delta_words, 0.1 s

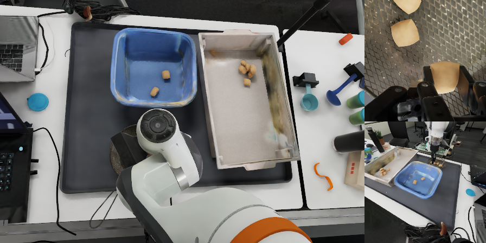R 31 792 106, 0 100 0, -47 0 88, 28. Camera 855, 15 96 24, 99 -16 0

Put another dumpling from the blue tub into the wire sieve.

R right 3 down 19 near 10 tipaway 0 close 1
